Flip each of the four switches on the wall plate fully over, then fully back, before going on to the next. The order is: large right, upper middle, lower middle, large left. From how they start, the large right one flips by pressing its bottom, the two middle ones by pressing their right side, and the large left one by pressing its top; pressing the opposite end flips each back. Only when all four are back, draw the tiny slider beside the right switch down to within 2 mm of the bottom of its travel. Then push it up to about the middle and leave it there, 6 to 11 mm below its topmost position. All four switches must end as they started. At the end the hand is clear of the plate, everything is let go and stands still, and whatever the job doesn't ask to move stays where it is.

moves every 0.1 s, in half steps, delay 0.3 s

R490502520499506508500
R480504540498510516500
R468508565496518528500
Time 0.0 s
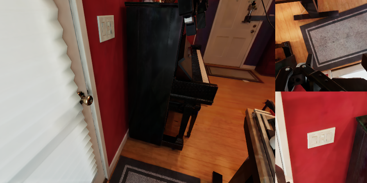C531 R540510341529595492444510418088e638438323

R465510581493522534500
R474506572492520531500
R476504572491520533500
R473502571492520538500
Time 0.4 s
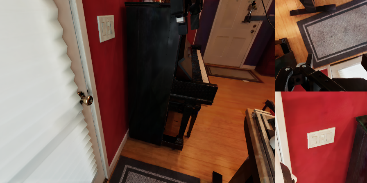C531 R536511347521597490439506421088e638438324

R476502562493516534500
R477502566493518534500
R475502570494518536500
R476502562495516535500
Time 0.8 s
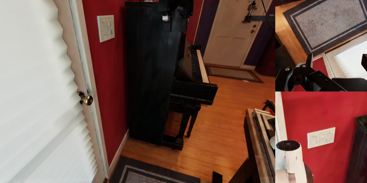C531 R530513359504599485430492429088e639437325

R476502568495518535500
R474502572494520536500
R477500564494516532500
R475502570495518535500
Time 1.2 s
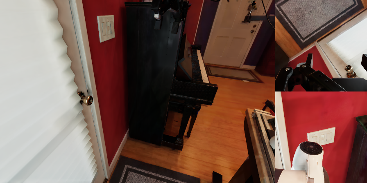C531 R525514369486598483425479437088e641437326

R471504575494520536500
R472504566496516533500
R471508575496518533500
R465508581495518535500
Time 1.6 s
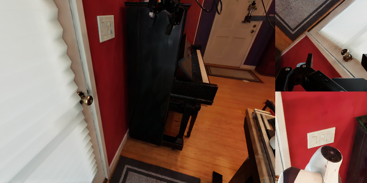C531 R520515380469593483424465446088e641437327

R467508573497516531500
R465510579497518531500
R461510584496520533500
R465508574497518531500
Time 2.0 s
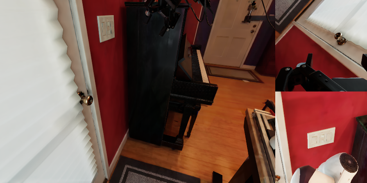C531 R515515390452586484426450455088e640437329

R465510581497518531500
R461508584498520533500
R462504575499518530500
R458504582499518532500
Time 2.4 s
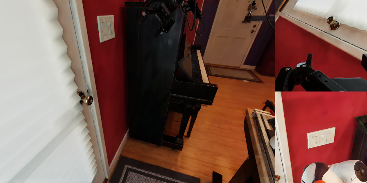C531 R510517401437577487430437465088e637438332

R451502588500520534500
R455500583499518530500
R453504589501518530500
R451504595500520532500
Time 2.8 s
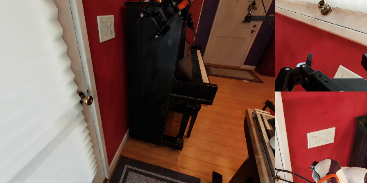C531 R506518411425565492438426474088e632439336

R455502588501518530500
R455504594499520530500
R454504598499522532500
R457500589499520530500
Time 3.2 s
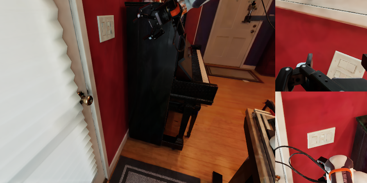C531 R501519422415552499449416482088e626442341

R456502592500520532500
R454500596500520534500
R457498589500516532500
R458500593500518532500
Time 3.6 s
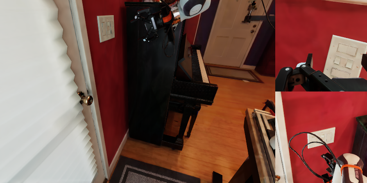C531 R495521433408539508460409490088e619445346

R454498596500518534500
R457498589500518532500
R462498582502516529500
R466498572501514526500
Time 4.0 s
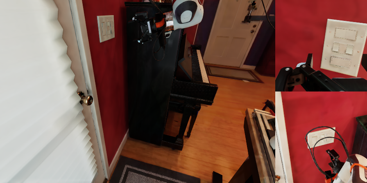C531 R490522444405525517474404496088e613450352

R470494566502512522500
R475492555504510519500
R480492546504508517500
R482492540503506514500
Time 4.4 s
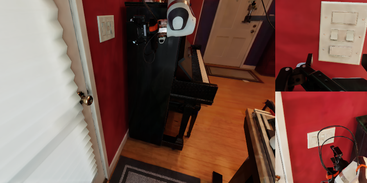C531 R486523454404513525487401500088e607456357

R484492537504506512500
R486492535504506512500
R488490530505506510500
R489492528505504510500
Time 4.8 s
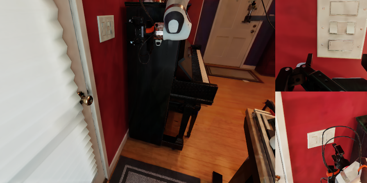C531 R483523459405507529493400501088e604459360

R489492528503504510500
R491492524503504510500
R492492521503504508500
R494492517504502506500
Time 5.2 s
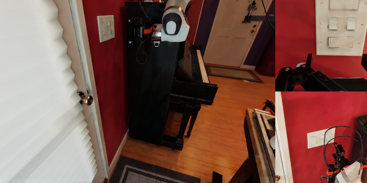C531 R482523462405504531496400502088e603461361

R495490513505502504500
R498490512505500504500
R498490512505500504500
R498492510
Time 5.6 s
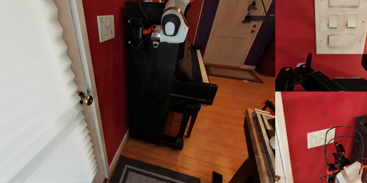C531 R482523463405503532498400502088e602462362

R497496507
hold
hold
hold
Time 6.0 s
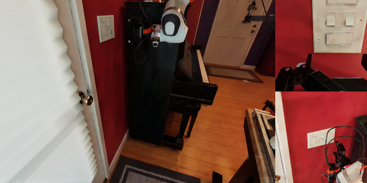C531 R481522464405501533499400500088e602463363

hold
hold
hold
hold
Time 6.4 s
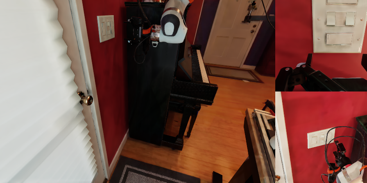C531 R481522464405500532500400500088e602463363

R489504496500500500460
R475508493502500501460
R463512490503500503460
R455516489504500501460
R452514496502500501460
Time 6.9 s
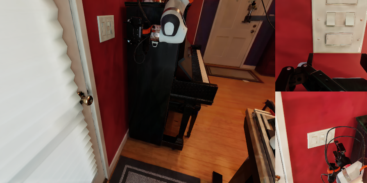C531 R480522464405500532500400500080e602463363

R452510503503498499460
R461506506501500498460
R467504509499500497466
R469506507499502497476
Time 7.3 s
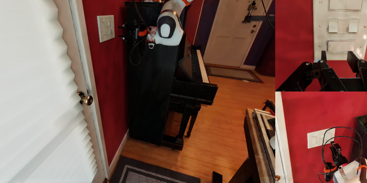C531 R475523463405498532502400499039e600466364

R474506507498502495486
R474508505498502495500
R474508505496502494500
R475508503496502494500
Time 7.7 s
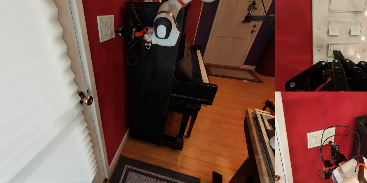C531 R471523464405496531503400497002e597469366

R478508502495502496500
R480508501495502496500
R482508502495502496500
R487508501495502496500
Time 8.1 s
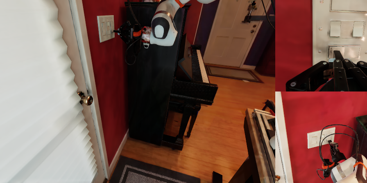C531 R469523465405496532503400496000e596471366

R489508500493502495500
R492508499493502495500
R493506497493502495500
R493506497495500496500
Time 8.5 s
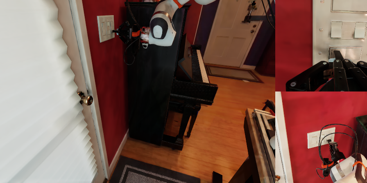C531 R467523465405496532503400496000e595472367

R493504495
R494504498
R498504499
hold
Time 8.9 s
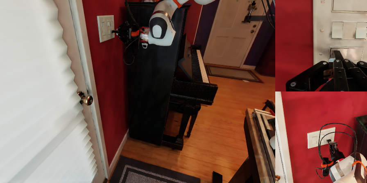C531 R467523465405497532502400498000e595473366

hold
hold
hold
hold
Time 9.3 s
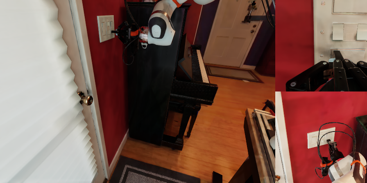C531 R466524465405498532502400499000e594473366

hold
R527498491
R554496482
R560472478
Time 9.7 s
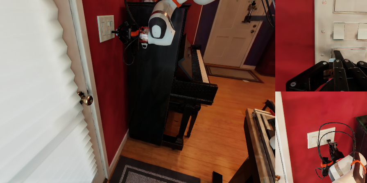C531 R466524465405498532501400498000e594473366

R560444472
R543420472
R530412473
R510436480
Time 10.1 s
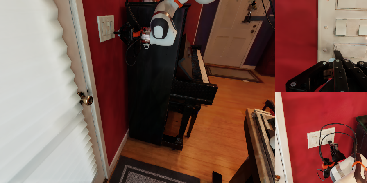C531 R470525466406499533500400498000e595471365

R499466487
R494490489
R486500492
R484500496
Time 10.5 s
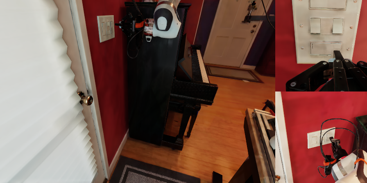C531 R472513465405497532502400497000e599466363

R483500500
R481502504
R480504503
R481504504
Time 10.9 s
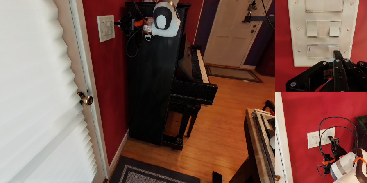C531 R470512464405498532502400498000e598466363

R481502504
R484502502
R486502503
R491502501
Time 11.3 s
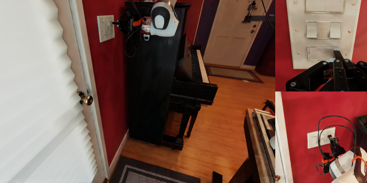C531 R468512464405498532501400498000e597468363

R494502500
R496502500
R496502499
R496502499
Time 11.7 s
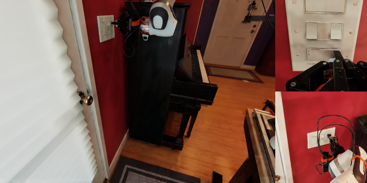C531 R467512465405498532501400498000e596469364

hold
hold
hold
R503498503
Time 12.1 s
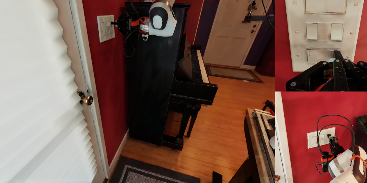C531 R466513465405498532501400498000e596469364

R503498503
R503498503
hold
hold
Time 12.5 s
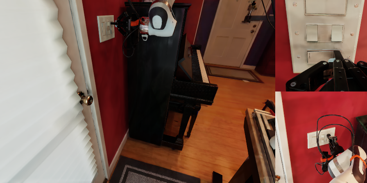C531 R466513464405498532501400498000e596469364

hold
hold
R526500489
R552502477
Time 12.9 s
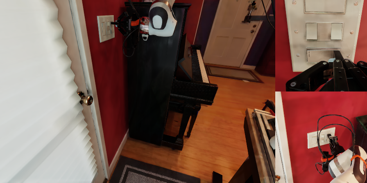C531 R466513465405498532501400498000e596469364

R550502453
R541496432
R530488428
R510484446
R498484467
R494486483
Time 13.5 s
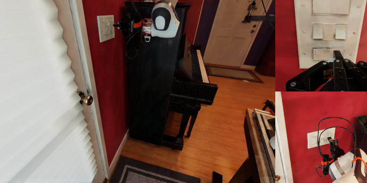C531 R470515462405500532500400499000e598466363

R490488492
R487488499
R487490501
R483494504
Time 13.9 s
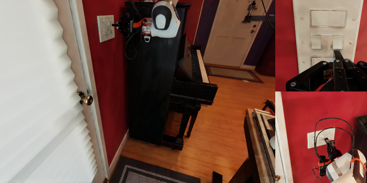C531 R468514458405500531500400499000e599464361

R481500505
R481502505
R483502506
R485500505
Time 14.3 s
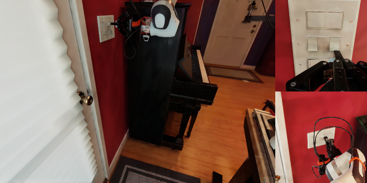C531 R467513458405499530501400498000e599465361

R488500504
R490498503
R493500502
R493500502
